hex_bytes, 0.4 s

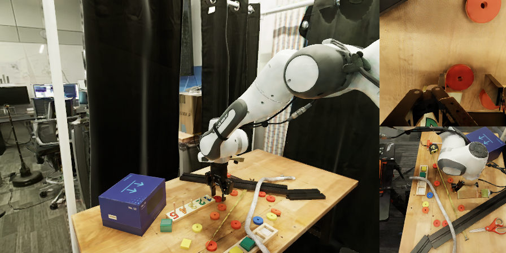R 113 516 806, 1 100 -2, 68 -2 -73, 50. Camera 537, -1 24 97, 100 2 0

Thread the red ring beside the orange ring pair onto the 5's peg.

80080581680080080065F
